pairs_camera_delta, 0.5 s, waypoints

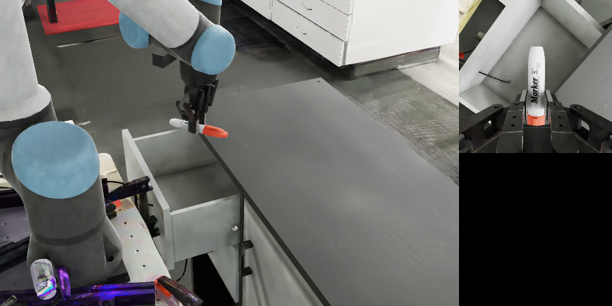R -68 -63 1194, -6 81 58, 46 -49 74, 20. Camera 1023, 0 -83 -56

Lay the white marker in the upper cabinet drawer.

position x=-39 y=+127 z=+83 rotation rx=+0.2 ry=-16.0 rz=-10.0 grip=-19
